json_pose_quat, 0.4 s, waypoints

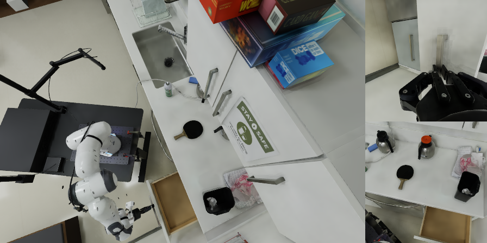R 354 -442 -117, 75 35 -56, 50 24 83, 17. Camera 576 -192 1296, -2 31 -95, 100 6 0
{"arm": {"position": [0.354, -0.442, -0.117], "rotation": [0.253, 0.472, 0.746, 0.396], "gripper": 0.017}}

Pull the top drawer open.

{"arm": {"position": [0.345, -0.448, -0.114], "rotation": [0.250, 0.461, 0.747, 0.409], "gripper": 0.000}}
